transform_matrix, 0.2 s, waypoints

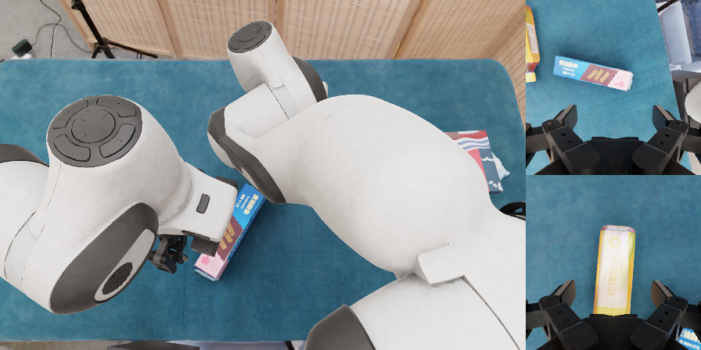R 522 -21 118, -3 -29 -96, -100 3 2, 85. L 279 135 276, 1 -4 -100, -99 16 -1, 85. Camera 157 4 855, 36 5 -93, 13 -99 0
right matrix: -0.027 -0.999 -0.027 0.522 -0.955 0.034 -0.294 -0.021 0.294 0.018 -0.956 0.118; gripper: 0.085
left matrix: -0.164 -0.986 0.008 0.279 -0.986 0.164 -0.042 0.135 0.040 -0.015 -0.999 0.276; gripper: 0.085

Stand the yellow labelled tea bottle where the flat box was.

right matrix: -0.047 -0.999 -0.026 0.524 -0.941 0.053 -0.333 -0.012 0.334 0.009 -0.942 0.114
left matrix: -0.181 -0.983 0.001 0.270 -0.983 0.181 -0.022 0.150 0.021 -0.005 -1.000 0.278
